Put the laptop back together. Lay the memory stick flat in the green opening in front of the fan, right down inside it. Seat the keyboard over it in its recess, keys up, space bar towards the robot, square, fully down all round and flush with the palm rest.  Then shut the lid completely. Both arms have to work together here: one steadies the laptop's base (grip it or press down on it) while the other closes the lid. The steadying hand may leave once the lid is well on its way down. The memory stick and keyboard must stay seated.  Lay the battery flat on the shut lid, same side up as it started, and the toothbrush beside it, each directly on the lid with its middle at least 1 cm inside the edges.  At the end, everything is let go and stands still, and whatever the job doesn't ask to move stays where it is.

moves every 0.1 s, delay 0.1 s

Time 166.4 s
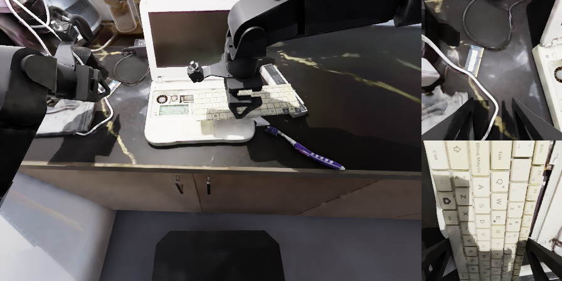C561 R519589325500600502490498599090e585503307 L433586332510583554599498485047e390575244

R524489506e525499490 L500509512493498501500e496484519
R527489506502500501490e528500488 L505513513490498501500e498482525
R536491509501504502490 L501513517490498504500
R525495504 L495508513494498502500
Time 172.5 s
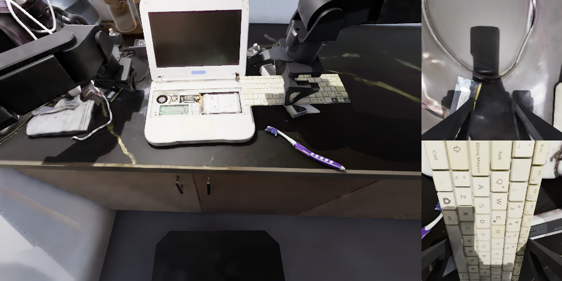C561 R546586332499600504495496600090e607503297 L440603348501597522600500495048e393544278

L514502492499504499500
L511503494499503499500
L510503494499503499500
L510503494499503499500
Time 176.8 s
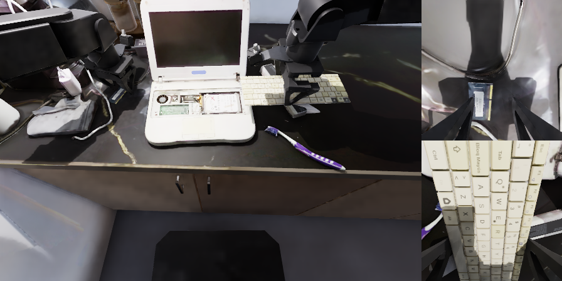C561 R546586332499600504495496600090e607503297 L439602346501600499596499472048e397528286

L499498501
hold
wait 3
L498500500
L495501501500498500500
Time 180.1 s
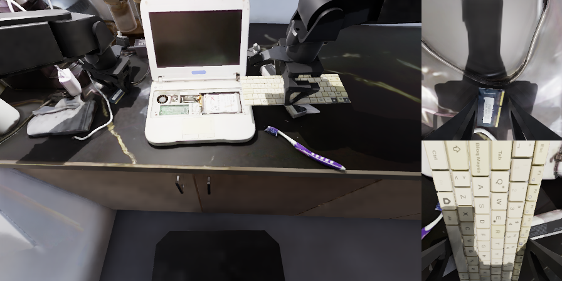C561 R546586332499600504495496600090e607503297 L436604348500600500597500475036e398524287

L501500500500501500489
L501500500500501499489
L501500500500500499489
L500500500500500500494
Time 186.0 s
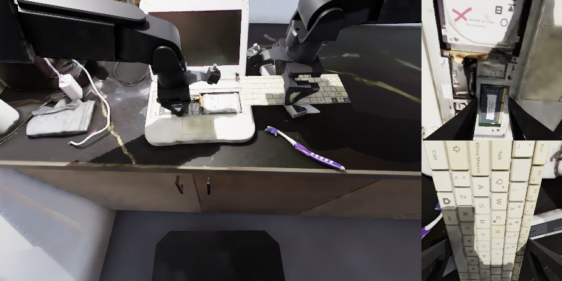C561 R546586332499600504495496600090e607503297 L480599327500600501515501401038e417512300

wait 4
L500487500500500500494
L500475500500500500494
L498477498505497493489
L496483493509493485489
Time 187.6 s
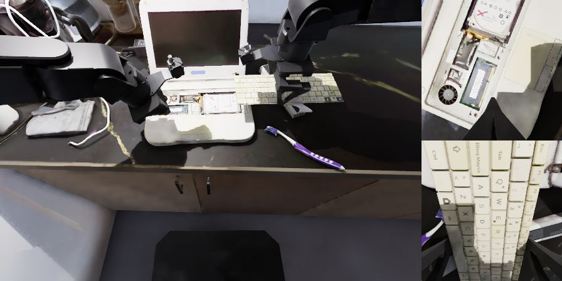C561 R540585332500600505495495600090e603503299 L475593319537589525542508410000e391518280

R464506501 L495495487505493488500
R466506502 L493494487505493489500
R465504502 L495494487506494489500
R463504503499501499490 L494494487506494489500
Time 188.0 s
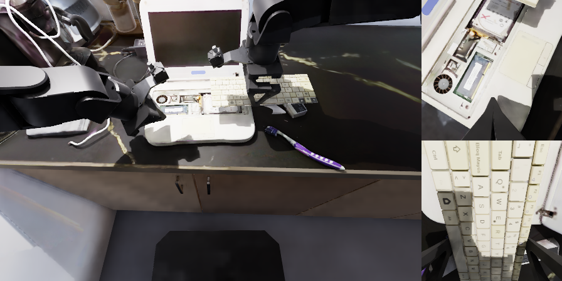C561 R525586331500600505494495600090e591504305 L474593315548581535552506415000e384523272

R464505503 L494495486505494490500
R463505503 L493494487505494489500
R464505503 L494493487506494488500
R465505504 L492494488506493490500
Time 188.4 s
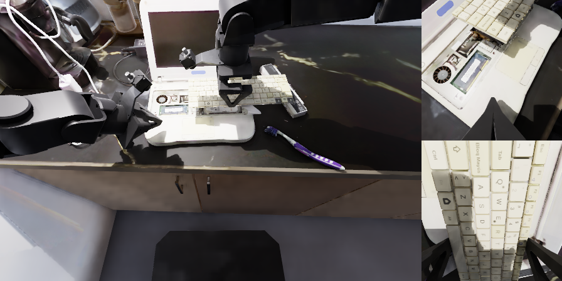C561 R511587332501600505493495600090e579506309 L472592311556569545560503420000e380526264

R464505503 L495501489504494492500
R466505503 L497506490504496493500
R469504503 L496508492503497494500
R478503502e474498502 L494507494502497496500
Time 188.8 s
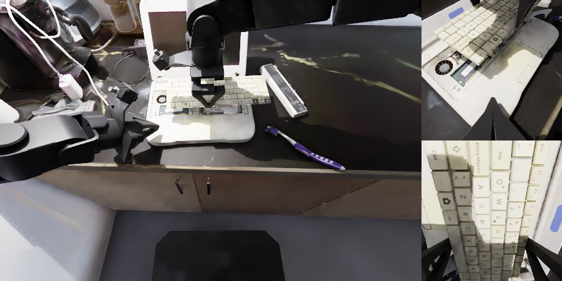C561 R498588332501600505493495600090e567507311 L471594309561558553565500424000e378529260

R485508503e479499501 L493504497
R492511505 L494501499
R491508507 L494498501
R492507505 L494498501
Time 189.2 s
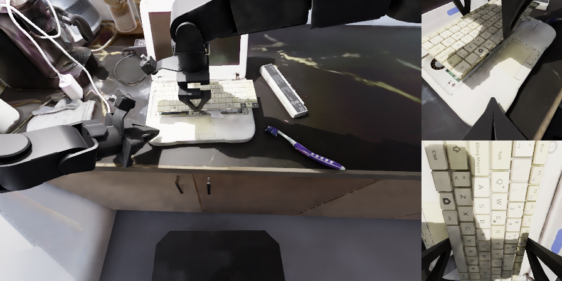C561 R492590331500600504493496600090e560508311 L471595307563556554566499425000e377530259

R493508503 L495498501
R494510502 L495498501
R495511502 L497498500
R494510503 L498499500
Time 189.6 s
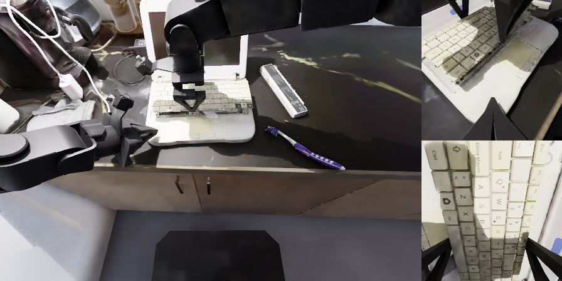C561 R489592332500600504494496600090e557509311 L470595307562556555567499426000e377530258

R496509503
R497507503
R499505502
R500504502
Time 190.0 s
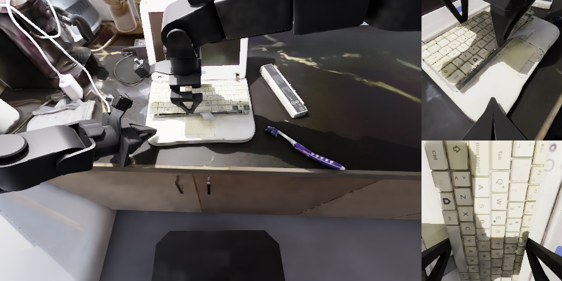C561 R488593332500600504494496600090e556510311 L469595307561556555567500426000e377530258

R500504502
R500504502
R500504502
R500503501
R499502500
hold
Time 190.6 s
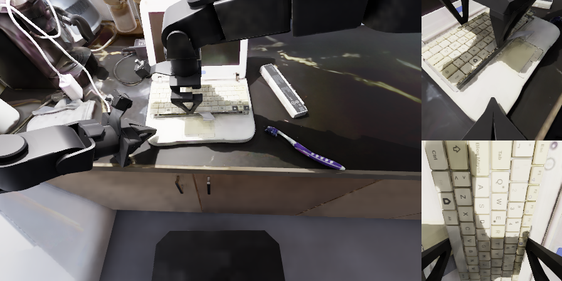C561 R488594332500600504495496600090e555511312 L469595308561556556567500426000e377530258

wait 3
R501502501499501499490 L501503500
R501504501 L500506499499499501500
R500506500 L500509498
R500506499 L502511497
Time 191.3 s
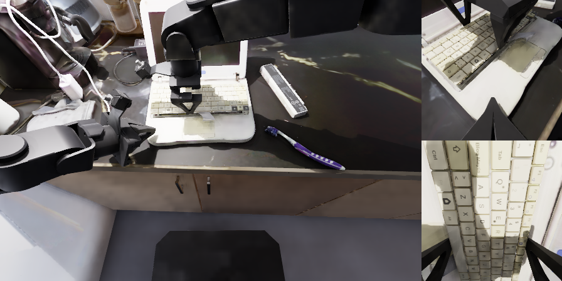C561 R488595333501600504496496600090e555512312 L469595308560556557568501427000e377530258

R500505499499500499490 L502511498
R500503500 L502509499
L502507501
L502506501
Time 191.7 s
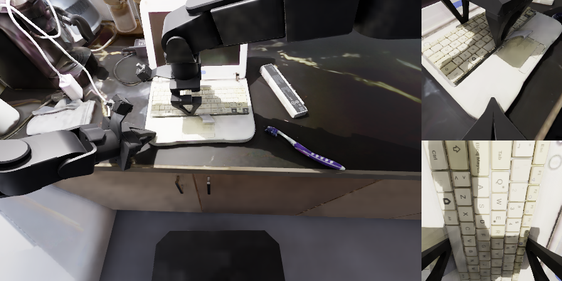C561 R488597333502600503496497600090e554513312 L469597307560557556568500427000e377531258

L502505501
L501505501
L500504500
L500505500
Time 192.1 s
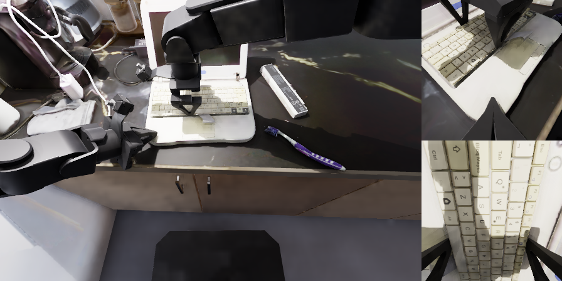C561 R488597333502600503496497600090e554513312 L469597307561556556568500427000e377531258

L500504500
L500504500
R500500500500500500514 L500504500
R500500500500500500511 L500505500
R500500500500500500510 L500504500
L500504500
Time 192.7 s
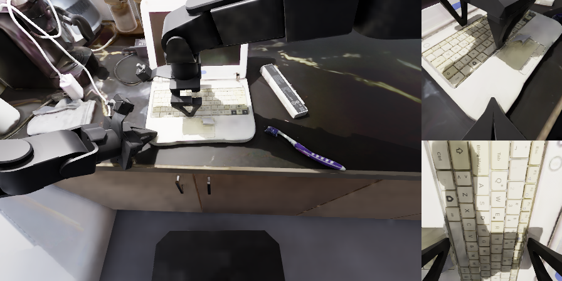C561 R488597333502600503496497600097e554513312 L469597307561556556568500427000e377531258

L500504500
L500504500
L500504500
L499504500
L500504500
L500504500
L500504500
L500504500
L500504500
L500505500
L500504500
R500485500 L500504500
R500470500 L500504500
R499468500 L500504500
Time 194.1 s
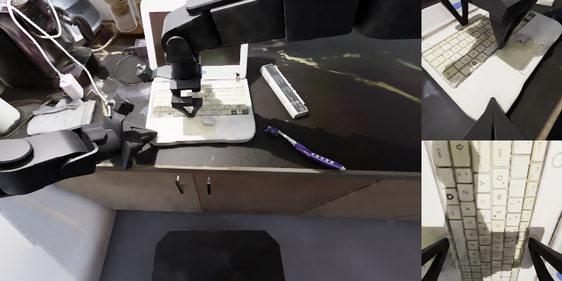C561 R489596332504600502496498600098e554512312 L469597307561556556568500427000e377531258

R505464512504500505500 L500504500
R514467518505500507500 L499504500
R519470522505501507500 L499504500
R518467523506500507500 L499505500
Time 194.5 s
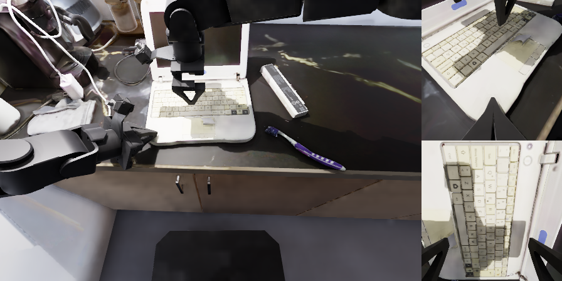C561 R491586336498600504497496600098e559506311 L469597307561556556568500427000e377531258

R515466521507499508500 L499505500
R516467521507500507500 L499504500
R517467521506500507500 L499505500
R516467521507500508500 L499504500
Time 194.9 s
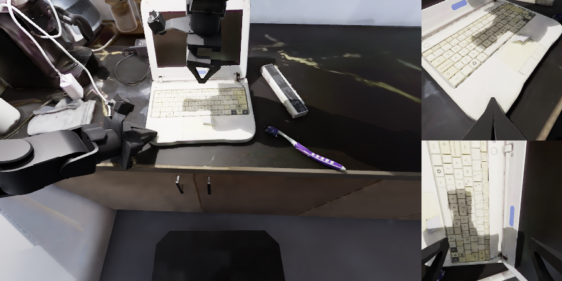C561 R497576344488599510497489599098e569501310 L469597307561556556568500427000e377531258

R516467522507501507500 L499504500
R519465523507501507500 L499504500
R517464524507500508500 L499504500
R518466525506502508500 L499504500
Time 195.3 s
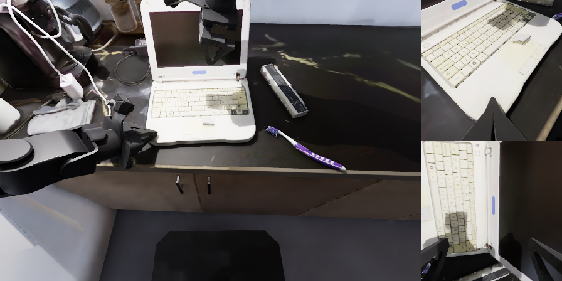C561 R501567350478596516496483598098e577498308 L469597307561556556568500427000e377531258

R520465528507503507500e522494493 L499504500
R520465527508502508500 L499504500
R517466524506502509500 L499504500
R514477530504502504500 L499505500
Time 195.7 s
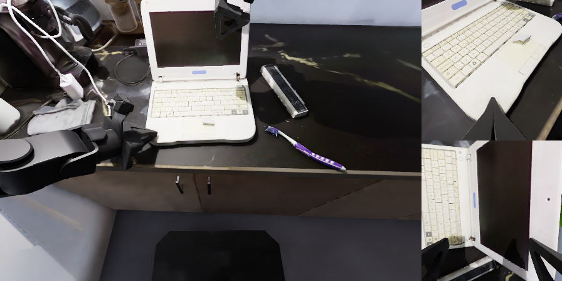C561 R507557358468592522499476597099e583497306 L469597307561556556568500427000e377531258

R506480539503502501500 L499505500
R500483538503503500500 L499504500
R498497530503503501500 L499504500
R503512525503502501500 L499505500
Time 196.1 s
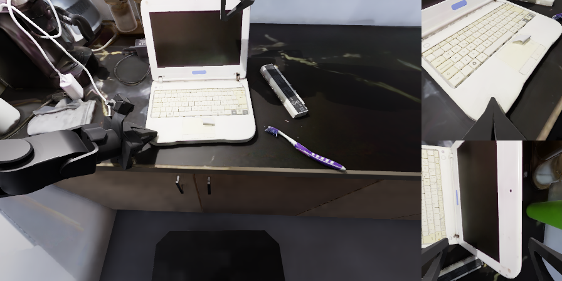C561 R508554369467591524499474597099e578497307 L469597307561556556568500427000e377531258

R505525513 L499504500
R503537498 L499504500
R501525480e519519500 L499504500
R502508471e527511496 L499504500
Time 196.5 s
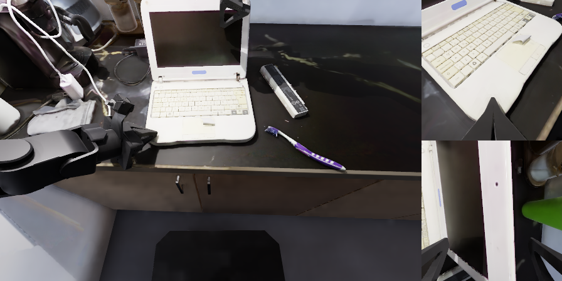C561 R509562374467591527503472596099e577501308 L469597307561556556568500427000e377531258

R500489466499497501500 L499505500
R499482463499497500500 L499504500
R499484465499496499500 L499505500
R499486462498496498500 L499504500
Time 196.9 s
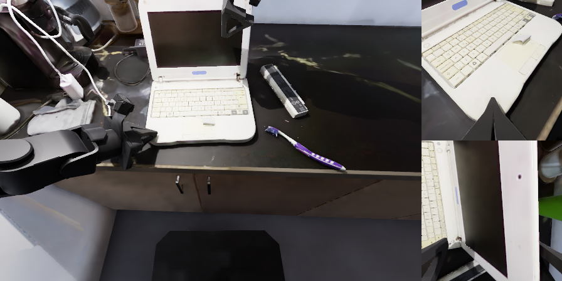C561 R510561364468591527504473596100e586502306 L469597307561556556568500427000e377531258

R498486459497497497500 L499504500
R498488463498496497500 L499504500
R498491462498496497500e513497494 L499504500
R498492459497497496500e513497494 L499504500
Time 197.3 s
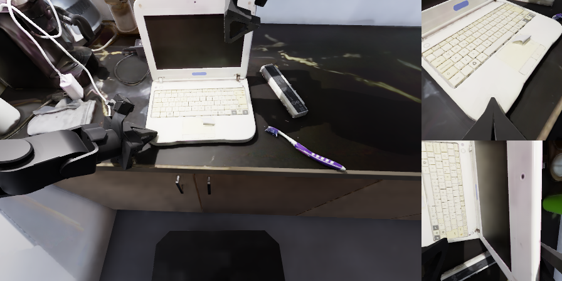C561 R511557352473593523503476597100e591500304 L469597307561556556568500427000e377531258

R497492463498496499500 L499504500
R497495463498496498500 L499504500
R499497459497497496500 L499505500
R499496466498496497500 L499504500
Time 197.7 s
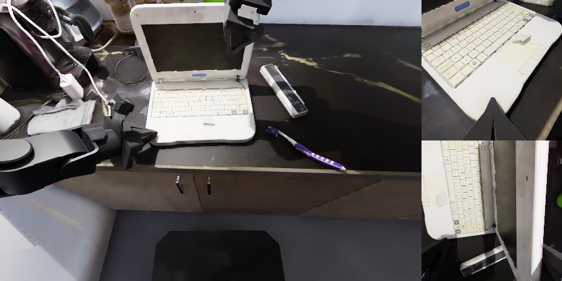C561 R511557340477595519502481598100e594499303 L469597307561556556568500427000e377531258

R499499466498496497500 L499504500
R501501464497498496500 L499504500
R502506457496497495500e500484495 L499504500
R502509457496496495500e498483496 L499504500
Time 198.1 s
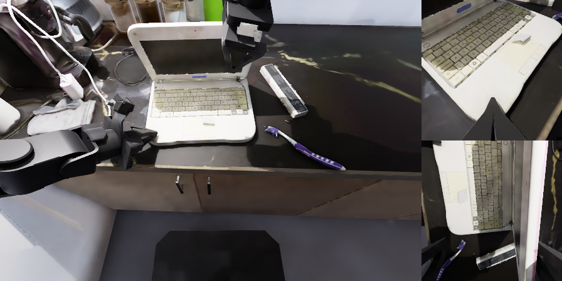C561 R511559328482597514501486599100e595498302 L469597307561556556568500427000e377531258

R503512461497496494500 L499504500
R502516462496497494500 L499504500
R501521462496497494500 L499504500
R500524463495497494500e486496504 L499504500
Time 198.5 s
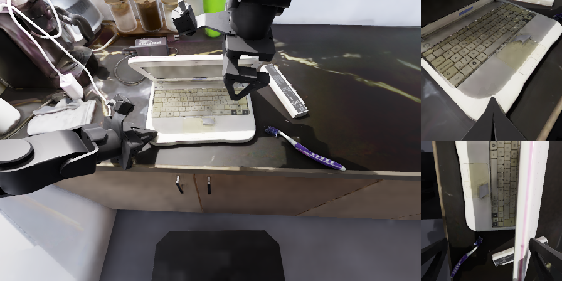C561 R512564316489599510500490599100e593495302 L469597307561556556568500427000e377531258

R500529465494496494500e483499506 L493497501499497501500
R502529469495496493500 L486490502499494501500
R501527477496498496500 L473487505499488500500
R501531477496498496500 L462484509501483500500
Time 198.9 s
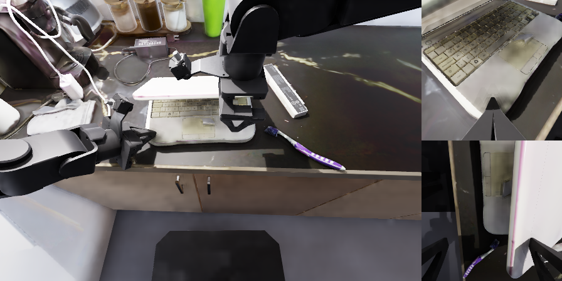C561 R513575306497600504498496600100e587496304 L467597307557558558571499430000e377531257

R502524483497498497500e489508506 L471486507502487500500
R500521486498497499500 L482486505501490499500
R501520491 L485486505500489498500
R501522490 L483485507501489499500
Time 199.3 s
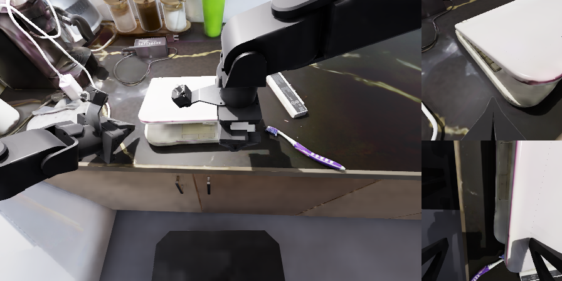C561 R513584302500600501497499600100e583500307 L454595311544559568584500446000e374527252

R501515489 L492488502501494499500
R501511491 L500490499
R500510495 L503492497
R500512494 L502492498
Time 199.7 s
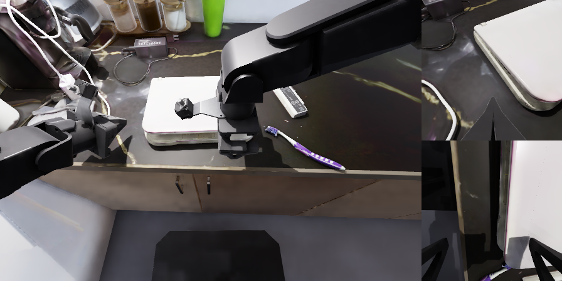C561 R513590300500600501497499600100e582504308 L451593313538559571588501453000e374527250

R500511495e502515502 L502493498
R499508497e503515501 L502492498
R499508496 L501495498
R500506500 L500497499
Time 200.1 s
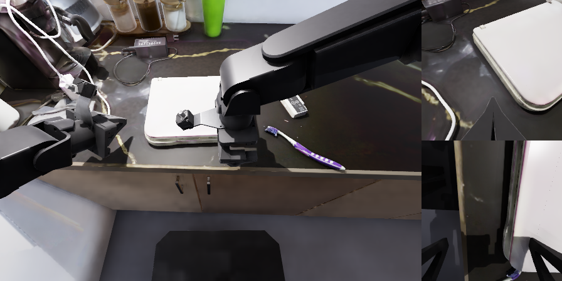C561 R513595298501600500495500600100e582509309 L451592313539558572588500452000e373526250

R500506501
R500505501
R501504501
R501504501
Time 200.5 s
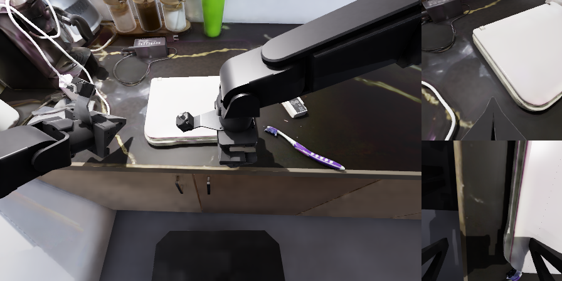C561 R513596298500600500494500600100e582510309 L451592313539558572588500452000e373526249

R501504501
R501504501
R501504501
R501504501
R501504501
R501504501
R501504501 L487500501495502503534
R501504501 L477500501491504505534
R501504501 L467496510494502506524
R501504501 L475498513498500505505
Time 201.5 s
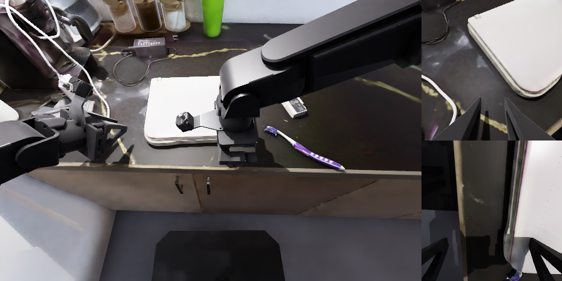C561 R513596298500600500494500600100e582510309 L448592310540566563585498448031e372522245

R501504501 L481500510498500504500
R502504501 L486500506497502503500
R501504501 L481498509498501503500
R501504501 L482499509498501503500
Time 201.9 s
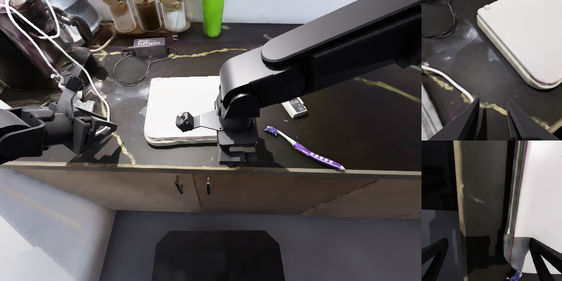C561 R513596298500600500494500600100e582510309 L442592311539571559584498446033e371519242

R501504501 L485499508498500503500
R501504501 L486499508498500503500
R501504501 L488498507499501502500
R501504501 L486498507499500502500
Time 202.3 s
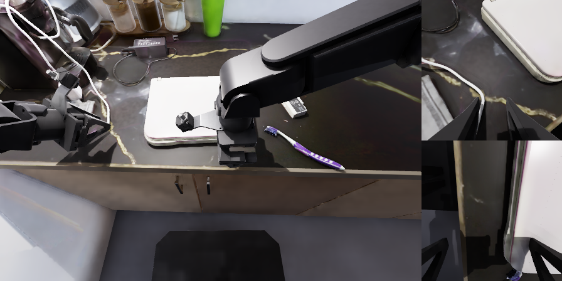C561 R513596298500600500494500600100e581510309 L439592311538575555583499444033e370518240

R501504501 L487499506
R501504501 L491499507
R501504501 L495499506
R501504501 L496499506
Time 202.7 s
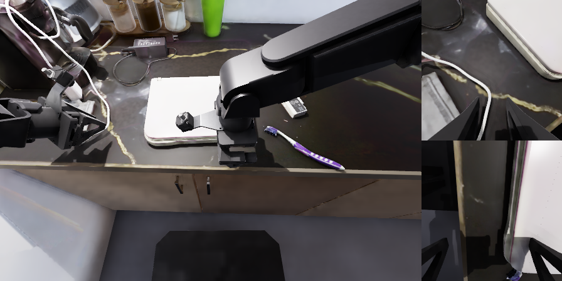C561 R513596298500600500494500600100e581510309 L436592312537576554583499445033e370517239

R501504501 L496499505
R501504501 L496499505
R501504501 L497499504
R501504501 L499499502
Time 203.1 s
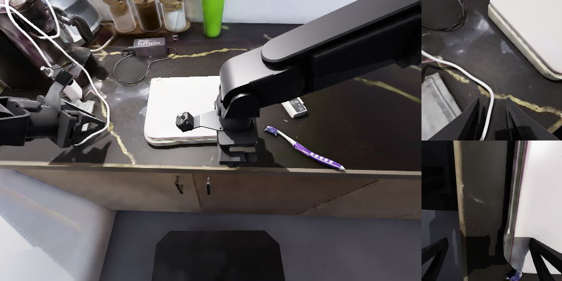C561 R513596298500600500494500600100e581510309 L435592313537576554583499445033e370517239

R501504501
R501504501
R501504501
R501504501 L499508499499501501500
R501504501 L499515498
R501504501 L498519497
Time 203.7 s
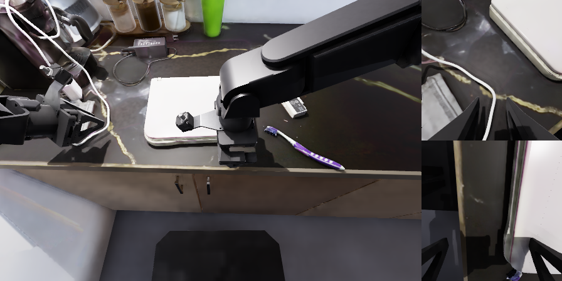C561 R513596298500600500494500600100e581510309 L434592314536575555583500445033e370517239

R501504501 L501518494
R501504501 L502518492497501500500
R501504501 L501516494
R501504501 L501518493497501501500
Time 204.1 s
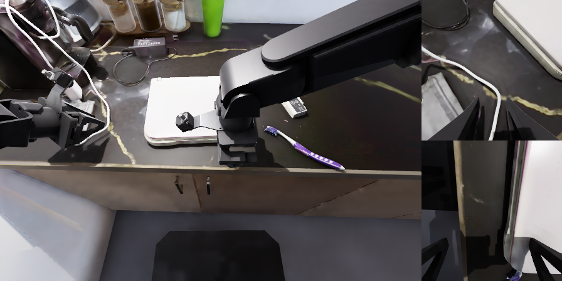C561 R513596298500600500494500600100e581510309 L433595314536575556584501445033e370518240

R501504501 L502518493497501501500
R501504501 L503517493
R501504501 L502517493
R501504501 L501515493497501501500
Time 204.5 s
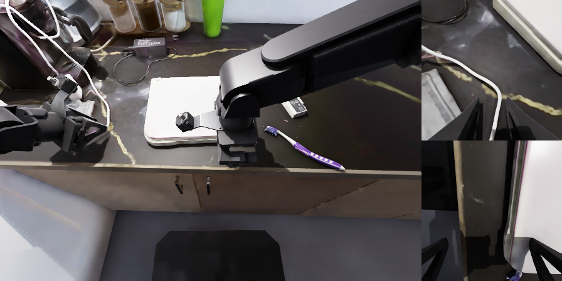C561 R513596298500600500494500600100e581510309 L433598313536575555583500445033e371519241

R501504501 L502512494
R501504501 L502510495
R501504501 L503509494
R501504501 L502509494
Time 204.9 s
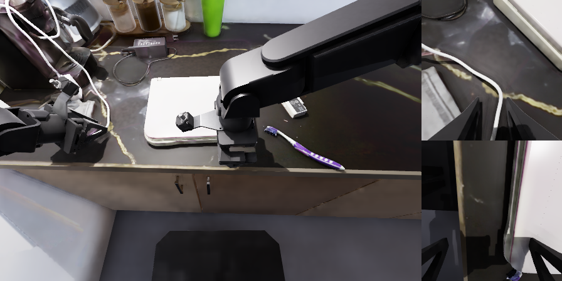C561 R513596298500600500494500600100e581510309 L433599314536576555583501445033e371519241

R501504501 L502509494
R501504501 L502509494
R501504501 L502506495
R501504501 L501503498
R501504501 L501501499
